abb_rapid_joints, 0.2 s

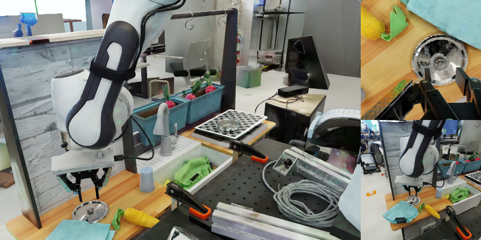R joints 14 59 3 -96 -16 157 63, 614 187 61, 5 -5 -100, 54 84 -2, 36. Camera -7 520 554, 61 -69 -38, -75 -66 0
MoveAbsJ [13.9,59.2,2.5,-96.0,-16.5,157.2,62.8], vmax, fine, tool0;
g_MoveTo 36.1;

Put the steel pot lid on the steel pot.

MoveAbsJ [14.0,64.5,2.3,-91.4,-16.6,158.6,62.6], vmax, fine, tool0;
g_MoveTo 36.5;
